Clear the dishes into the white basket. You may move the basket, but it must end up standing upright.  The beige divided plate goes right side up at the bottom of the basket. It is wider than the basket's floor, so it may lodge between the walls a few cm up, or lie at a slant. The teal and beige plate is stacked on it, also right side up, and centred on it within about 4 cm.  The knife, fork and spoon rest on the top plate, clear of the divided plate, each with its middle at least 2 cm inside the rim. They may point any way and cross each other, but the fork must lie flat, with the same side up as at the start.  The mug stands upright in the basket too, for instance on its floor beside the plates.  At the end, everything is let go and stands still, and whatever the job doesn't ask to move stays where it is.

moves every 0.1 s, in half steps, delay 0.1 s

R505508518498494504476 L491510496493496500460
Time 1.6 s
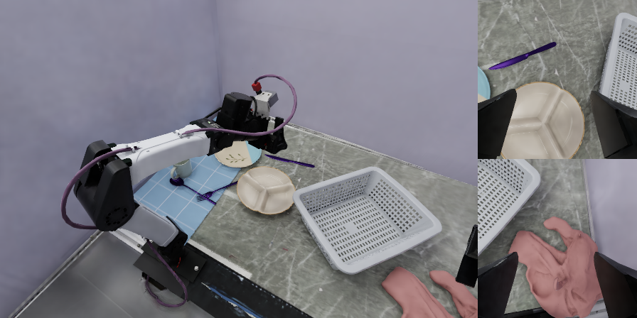C547 R612604278560550563580473446087 L527619381577539550561475425086

R512518532495486507476 L481520490486494499460
R519530558493476511482 L468536484474488499460
R524534578492468514500 L458540478466484497486
R515522574499468510500 L463524480471486494491
R513516583501464511500 L463520475470486492500
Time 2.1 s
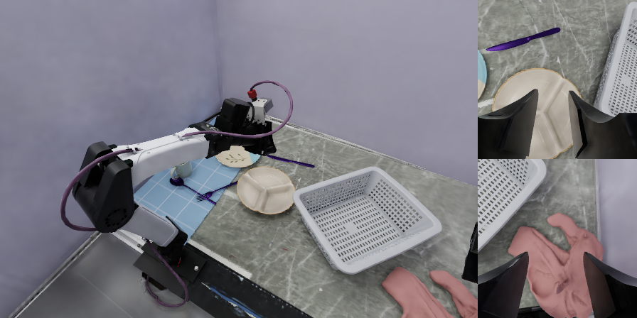C547 R616610284551560561585475453063 L523626379574546550566468432035

R515514583503462510500 L464522472469488490500
R517508578504466507500 L465524471469490490500
R522508582504464507500 L464528470465490490500
R523504588504462507500 L466528469464488489500
R522492579506466503500 L470524468466490489500
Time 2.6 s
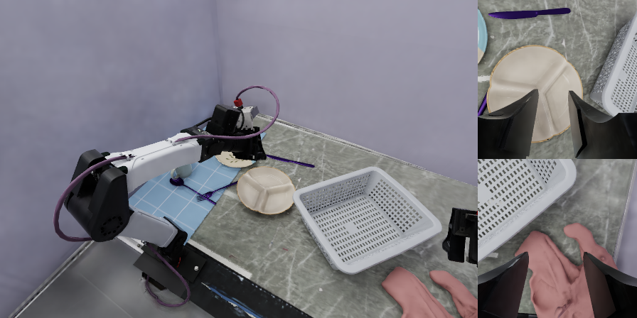C547 R619622298529572563595484474063 L514633376569554548572454448035

R526486586506464503500 L469528467464490489500
R526488589506462503500 L469528467463490487500
R526486582505466501500 L473524469465492488500
R529496583502466503500 L471528466463492487500
R526500582500464504500 L473526465463492487500
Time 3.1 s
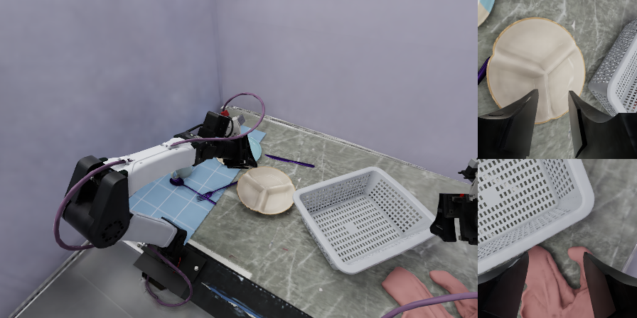C547 R623627311513577562599490492063 L508640373567561543575444464035

R525494576500468504500 L476522466465492488500
R520504571496466505500 L474526467464492486500
R518510568492464507500 L475526464463492484500
R515506563494466506500 L477524467466494485500
R512512562492466507500 L476522466464492486500
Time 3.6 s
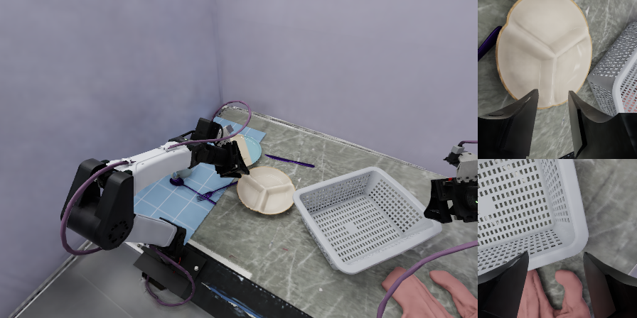C547 R631633327498582558599494512063 L500649369565567535574435486035

R505512553491468508500 L478518466466494485500
R504506551492470507500 L479522468464494486500
R495498535495476507500 L488516470472498488500
R487496526495480507500 L492516470472498488500
R487492521497482506500 L492518470472498488500
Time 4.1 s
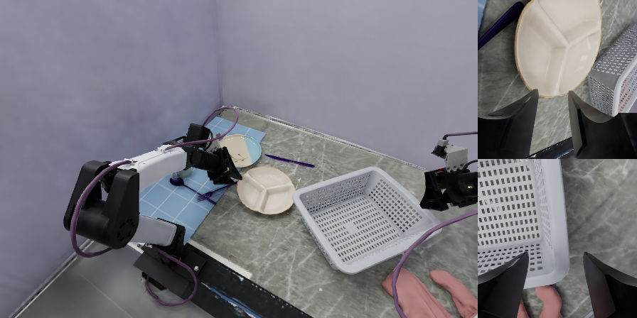C547 R635638335489585551597498525063 L496652367566568530572431499035

R489490525499482505500 L489520472471496489500
R488494523499484505500 L490520474472498491500
R486494515498486508500 L495512475476500491500
R483488510500490507500 L498510476478500490500
R482484505501492506500 L495508475481500490500
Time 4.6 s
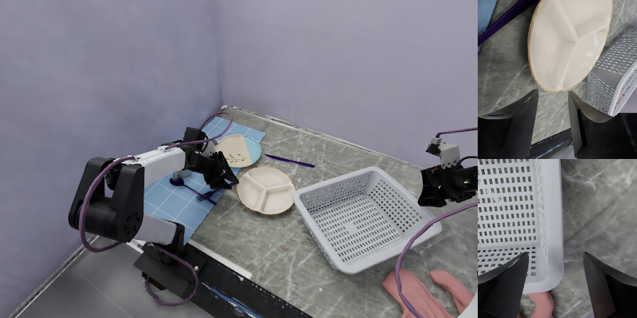C547 R636640339485587547595500532063 L493656365567570525570429510035

R481482504503494505500 L495510475478500490500
R484482504505496504500 L495510475478500490500
R483480507505496504500 L499508478481500490500
R487482505505496504500 L501504478486502492500
R491484505 L505498481491504492500
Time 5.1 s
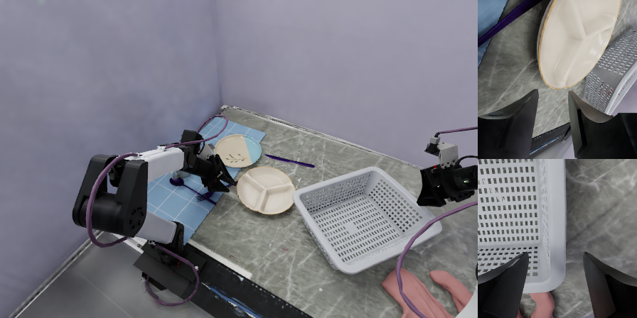C547 R635639339482587547594501533063 L491658364567571522568429518035

R494492501 L506496483492504493500
L507496484492504493500
L507496484492504493500
L506498487494502494500
L504498491495502496500
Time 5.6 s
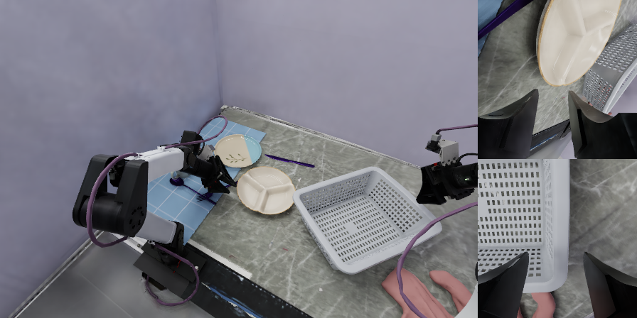C547 R634638340481586548594502534063 L491658362569570520567429519035

L501500495
hold
hold
hold
hold
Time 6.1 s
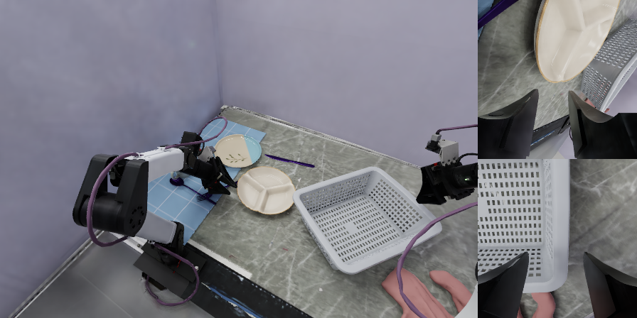C547 R634638340481586548594502534063 L492658361570569518566428520035

L504512502
L510524501
L517544502
L522556506
L530554513507500500500
L532548521512498500500
L533536530514496501500
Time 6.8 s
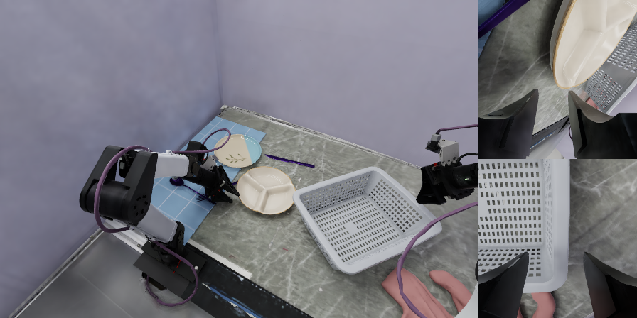C547 R634638340481586548594502534063 L494667358570570513566429524035

L532530535516496500500
L532524535515496503500
L532524535515496503500
L527520531515496503500
L523518528513494502500
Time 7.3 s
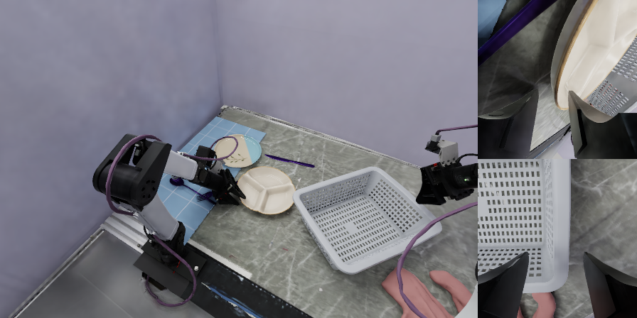C547 R634638340480586547594502534063 L500673360571569513566428522034

L514516524511494503500
L508516518510496506500
R504510500 L501516513509496508466
R507522500 L497516511508496509466
R509538500 L496504509509496508478
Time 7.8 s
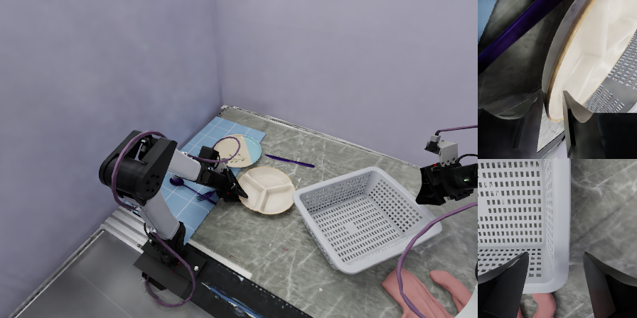C547 R634639339480586547594503534063 L502674362572568515564427522015

R513544502 L497490511508498507493
R514544504504500495494 L489472513507498505493
R513538506506500494494 L482454513506498506493
R515532510508500493495 L473432518507498505493
R515526510509500492500 L470416524508500502493
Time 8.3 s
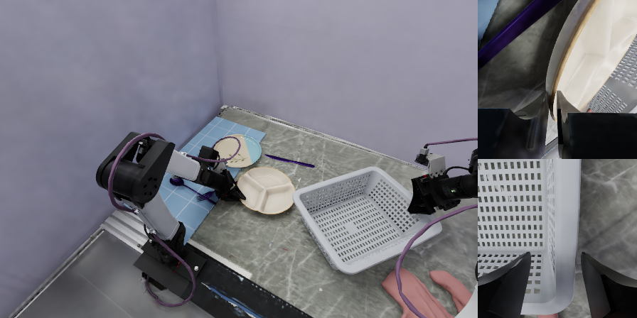C547 R633651338478587544594506535057 L501673361570570515566429523008

R515518510509500492500 L472396532511500499493
R514512508508500493500 L481376536515504494493
R514498508508500493460 L500356532519508489493
R514490508509500495460 L513344527522510485493
R510488506507500496460 L520364519521512484493
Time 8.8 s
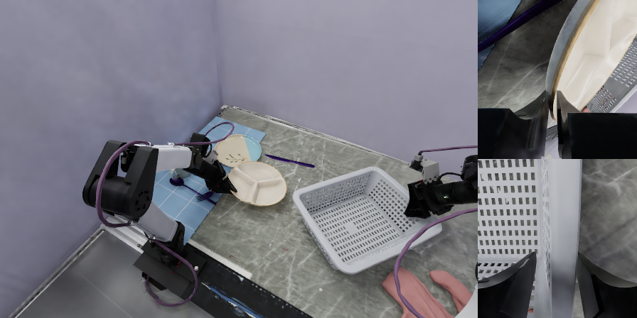C547 R633657339479587545594504535036 L493663363563576515571435529008

R494488501504502495473 L524368514518510483493
R478486499504502495473 L527366510516510484493
R479486500506502494473 L527382510518510483493
R463484503506504494490 L530378515521508481493
R445482508507506492490 L532384512523508480493
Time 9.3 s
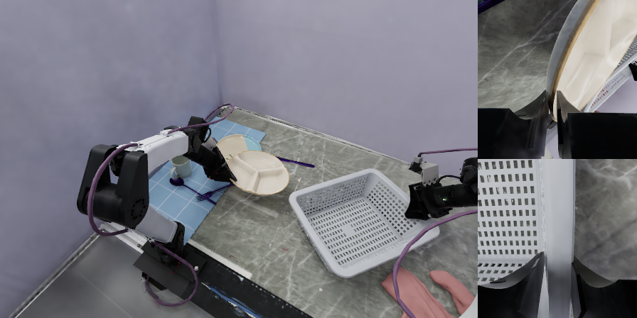C547 R630657336478587545594507533027 L493650364563577514571436529008

R429482508508508491490 L530398508520508482493
R421482511507508489490 L528408512521508481493
R453484515509508488490 L526418513523506480493
R461488516508512486490 L524424514523506480493
R462494515508514486490 L525424516523506480493
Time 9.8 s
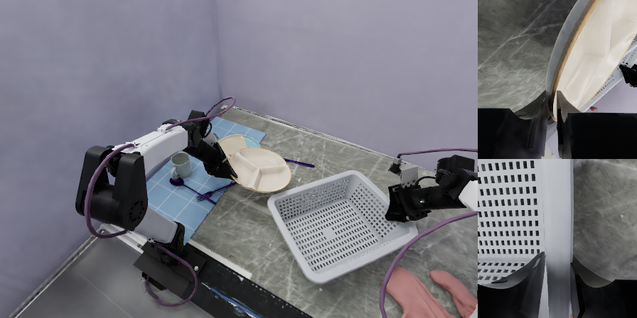C547 R613655334477586545594509532026 L494645364562577512572437529008

R461496513508514486490 L526424517525506479493
R462492517509512483490 L526430517523506480493
R489494520509510483490 L523446512517506481493
R514496520509510483490 L519468505507506484493
R529496523509508483532 L515486503500504488493
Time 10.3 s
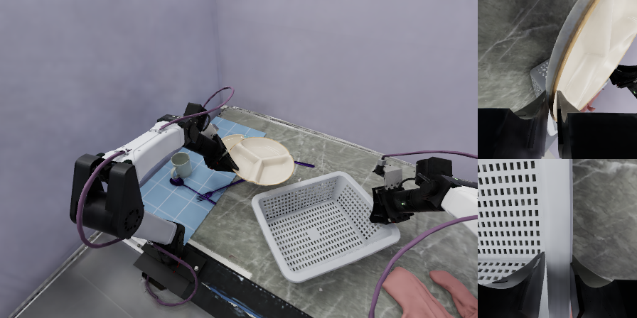C547 R601655332477586545595510529025 L496637366566572519569431521008

R533496522509508483532 L510496501500502493493
R533494522509508483530 L506500503
R520494514506504490500 L502502503
R511496507503502494500 L501506502
R505498501 L497508499
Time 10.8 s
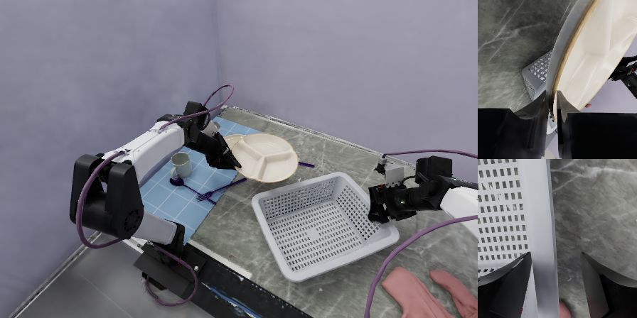C547 R604655335485586549596502526056 L497635366570569519566428519008

R503498501 L497508499
R503478501 L497508499
R500458500 L496508498
R500438500 L497508499
R498424501 L496508498
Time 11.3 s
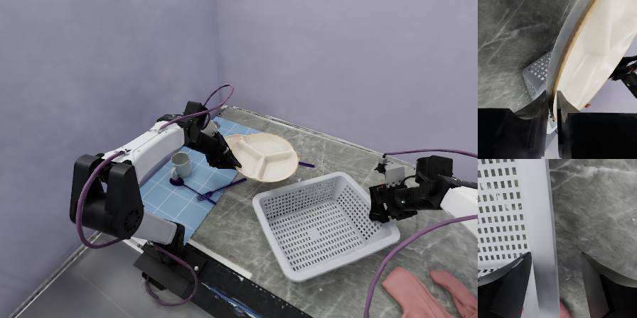C547 R605654335486586549597501526056 L498635366570569519566427519008

R496424498 L496508498
R493438492 L496508498
R490460487496500505500 L497508499
R490468487494500506500 L499508498
R491472489494500506500 L498508497
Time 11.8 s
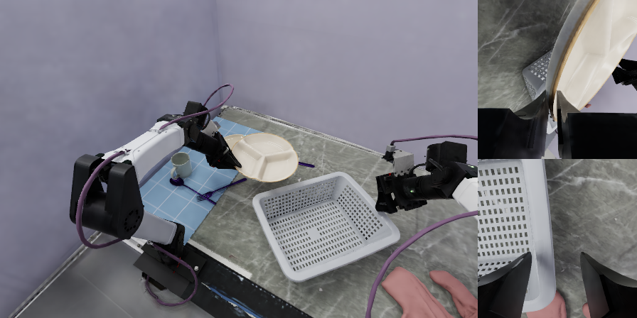C547 R606644337488585551597499525056 L498635366570569519566427519008

R493466492 L499508498
R494464497 L497506499
R493468495
R492470493
R493476492
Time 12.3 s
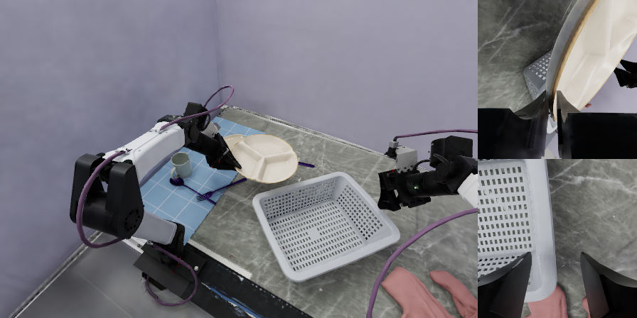C547 R606639336488586550597499525056 L497636366570569519566428520008

R493484492
R492488493
R493490495
R494490497
R495488499
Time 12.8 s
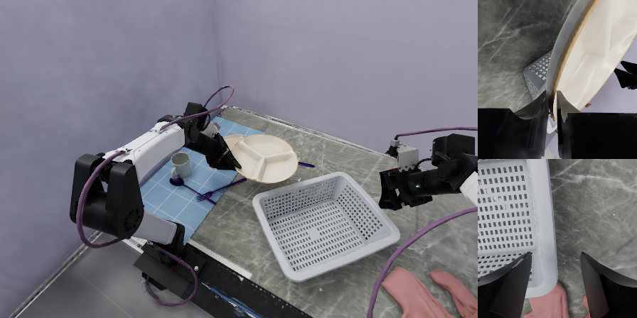C547 R606639336487586549597500525056 L497636366570569519566428520008

R495490499
R495496499
R495504499
R495506499
R494504501
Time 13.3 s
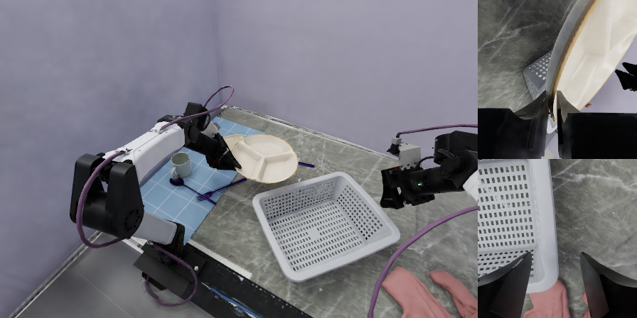C547 R606637335487586549597500525056 L497636366570569519566428520008

R495504503
R498504504
R499504503
R501504502
R501504502
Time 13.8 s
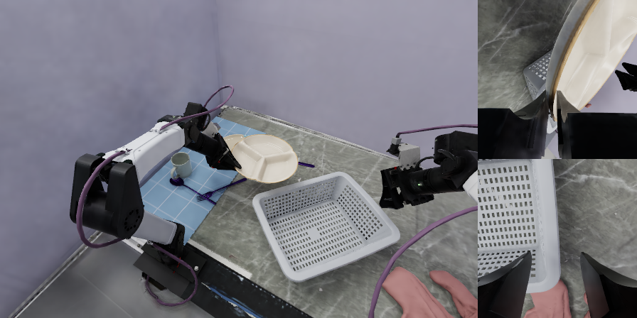C547 R605637335486586549597501526056 L497636366570569519566428520008

R501504502
R501504502
hold
hold
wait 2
R505492485503506498530 L517494481499496503493
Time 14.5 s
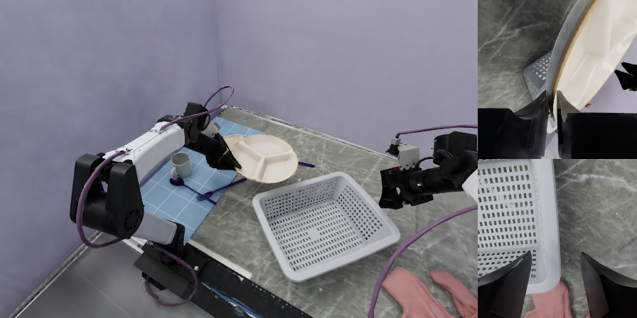C547 R605637335486586549597502526056 L497636366570569519566428520008

R512486468506514499530 L535490464499492505493
R515478450508522498522 L550482446499486510493
R520468434511526499500 L558470437502480508493
R528456431514530497500 L556462445507474508493
R530458432513532495500 L554464453505468509493
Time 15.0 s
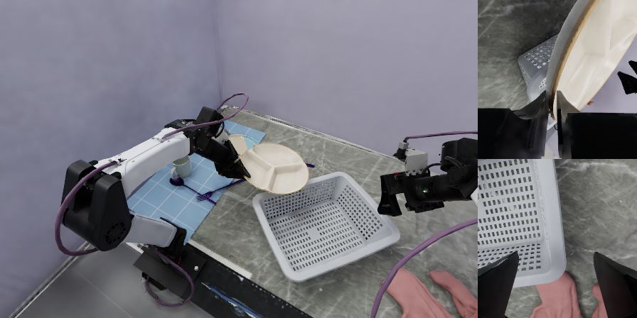C547 R606634328489584553599503516085 L507635353566574516570433522008

R529466430510534494500 L555472464505464509493
R528474429509534495500 L554472469505462509493
R525482442506528494500 L539468492509464504493
R526482441506528494500 L545460498513466499493
R527482438506530494500 L556450500519466496493
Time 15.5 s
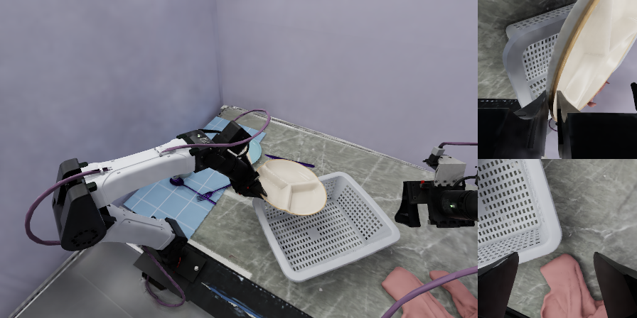C547 R609628318498581559600502501085 L515636339557581514575441529008

R530482428506532494500 L570444494519468494493
R524484438504528495500 L566444499520474491493
R523484439504526495500 L569452504519474489493
R519492436501526497500 L571460508519470489493
R521496428499530498500 L584462502521470488493
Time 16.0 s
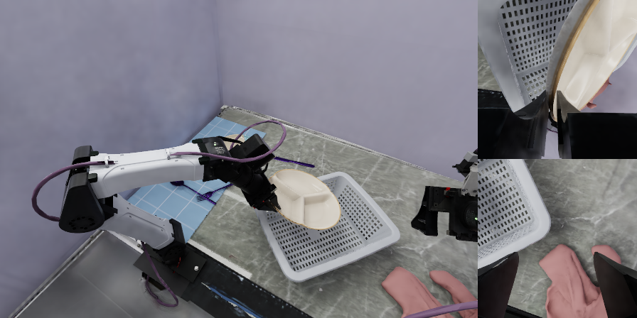C547 R613623309508576564599500487086 L524636329552584516577445532008

R517498437498526497500 L575458510522474485493
R512498445498522497500 L579456510522474483493
R510504453496518498500 L582452518523472480493
R513508454495518499500 L587452519525472479493
R512508456495516499500 L584452519524474477493
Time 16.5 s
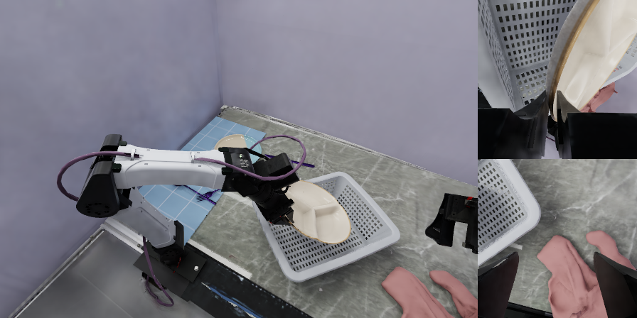C547 R615619302517574565597500475086 L532641321546587518580451535008

R509510463495514499500 L572448526523476475493
R505512469495510499500 L565444534525476474493
R505516476495508499500 L563442538525476474493
R504516479493508500500 L562440536526478476493
R505516481493506500500 L559442535526478476493
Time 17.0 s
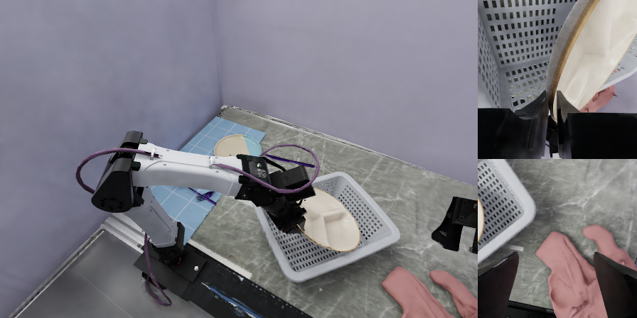C547 R616618299519574565596500471086 L538643317544588519579452538008

R505514481495506499500 L557442534526480476493
R504512484495506499500 L553444536526480476493
R502508487 L553446536526480476493
R501502495 L550446536526482476493
L546446536524484477493
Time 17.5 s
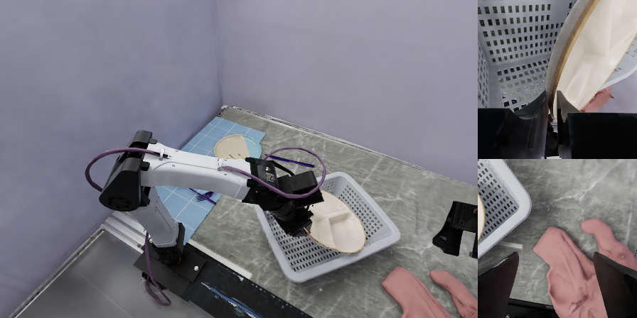C547 R617620296521575562595499469086 L541643315544588520578452540008

L542444538525486479493
L540444537525486479493
L538444538525486479493
L535444537525486479493
L533448538523486480493
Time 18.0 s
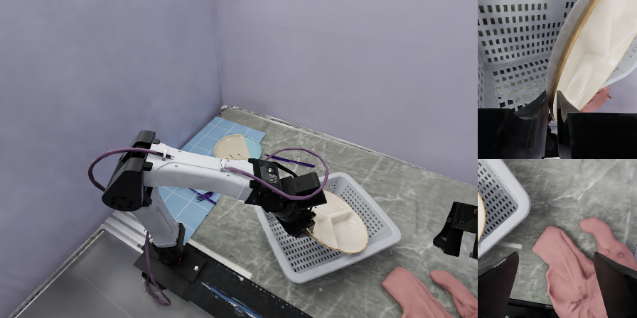C547 R617620296522576562595498468086 L543642315545587521577450540008

L527458542522486483493
L516474539519486489493
L504488535518488495493
L497496527513490499493
L496496521509492500493
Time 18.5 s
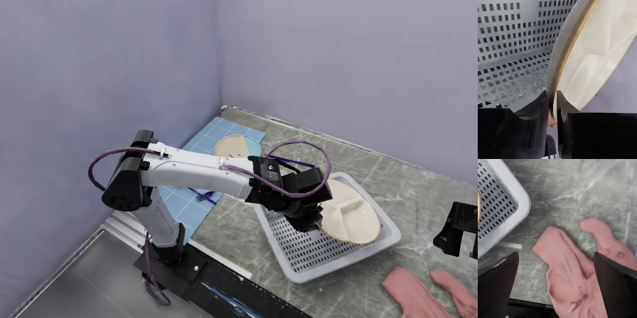C547 R617620296522576562595498468086 L548637317551581528571442539008

L496498514506494499493
L496498509
L498500504
hold
hold
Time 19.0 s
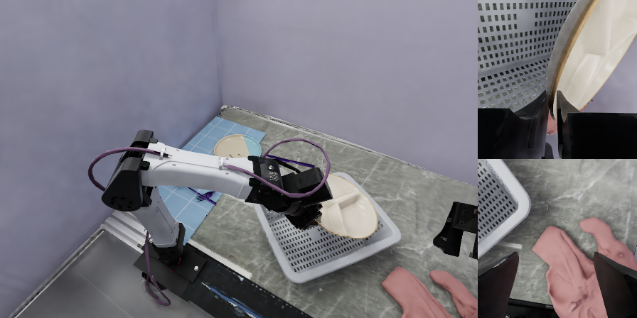C547 R617620296522576562595498468086 L548637320550580533570440539008

hold
L496502500
L499514498
L502528499
L506548499498500504493
L508564498
L513574499497498506493
L519582501497498506493
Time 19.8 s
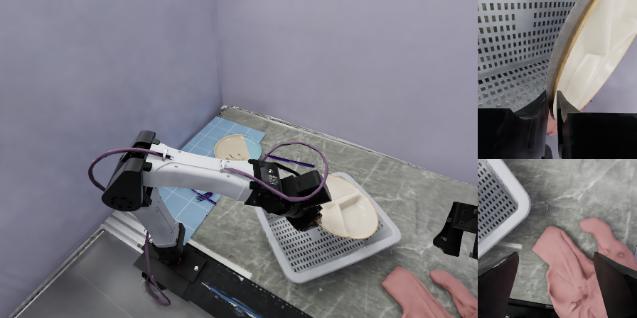C547 R617620296522576562595498468086 L549640320552579533568438540008

L520584502498500508493
L518578503498500508493
L515570503499500505493
L513564502
L507562500
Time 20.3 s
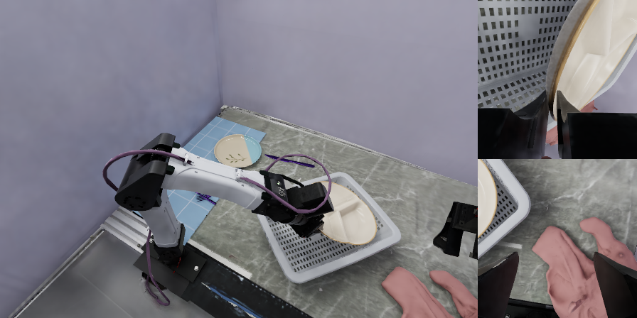C547 R617620296522576562595498468086 L552649320551579533569439540008

L502562499500502507493
L500556500498502508493
L496556500498502508493
L493554500498502508493
L490556499499502510493
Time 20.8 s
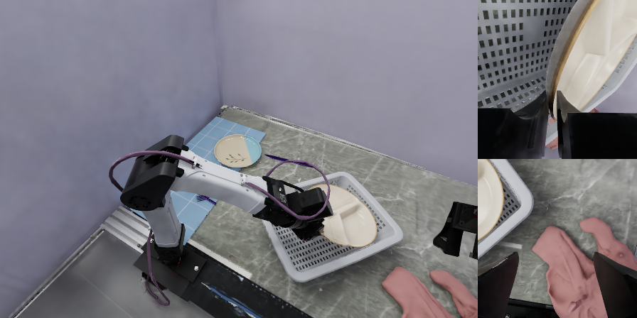C547 R617620296522576562595498468086 L554653320552579533568438540008

L490556499499502510493
L493554500499502510493
L493548500499502510493
L493544500499502510493
L490540499499502510493
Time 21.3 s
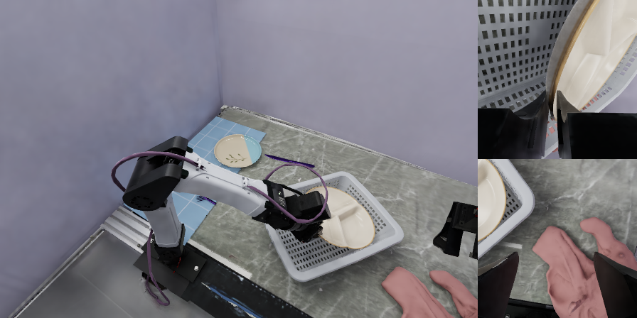C547 R617620296522576562595499468086 L554656320552579533568438540008

L490540499499502510493
L490540499499502510493
L490540499499502510493
L488536500499502510493
L488528500498502508493
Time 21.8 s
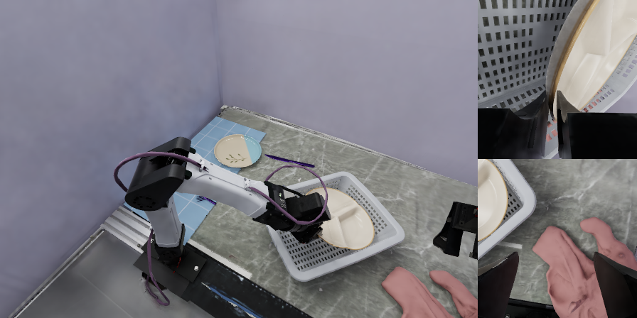C547 R617620296522576562595499468086 L554658320552579533568438540008

L487520498498502508493
L487520498498502508493
L487518498498502508493
L487518498498502508493
L486518496498502508493
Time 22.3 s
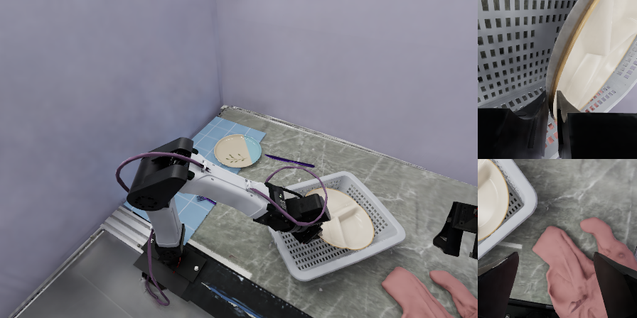C547 R617620296522576562595499468086 L554658320552578533567438540008

L486516496498502508493
L486516496498502508493
L486516496498502508493
L486516496498502508493
L486516496498502508493
L486516496500502507493
L486514496500502507493
L486514496500500507493
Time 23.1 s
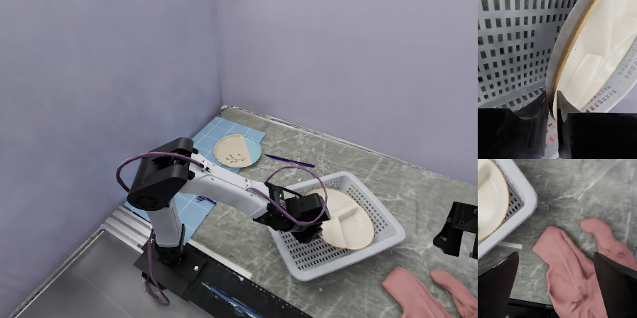C547 R617620296522576562595499468086 L554658320553579533567438540008

L486514496500500507493
L487514498500500507493
L487512498500500507493
L487512498500500507493
L492508498500500504517
L497504499500500500517
L501500502499500498515
L518480503500500493500
